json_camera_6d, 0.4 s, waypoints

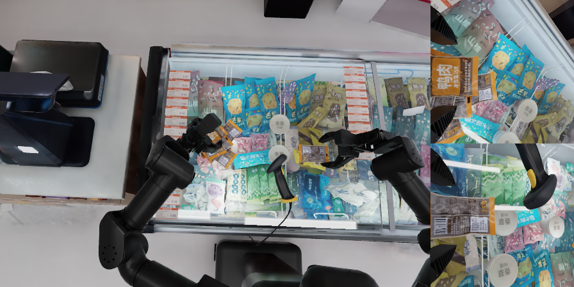R 407 39 1082, -52 24 82, 4 -95 30, 84. L -11 -42 1038, 40 -24 89, 63 77 -8, 86. Camera 1078, 0 -24 -97
{"right": {"position": [0.407, 0.039, 1.082], "rotation": [-0.852, -0.190, -0.488, 0.038, -0.952, 0.305], "gripper": 0.084}, "left": {"position": [-0.011, -0.042, 1.038], "rotation": [0.663, -0.595, -0.454, 0.635, 0.768, -0.080], "gripper": 0.086}}

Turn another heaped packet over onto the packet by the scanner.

{"right": {"position": [0.445, 0.023, 1.023], "rotation": [-0.851, -0.188, -0.489, 0.040, -0.954, 0.298], "gripper": 0.086}, "left": {"position": [-0.009, -0.038, 1.058], "rotation": [0.653, -0.601, -0.460, 0.637, 0.765, -0.095], "gripper": 0.086}}
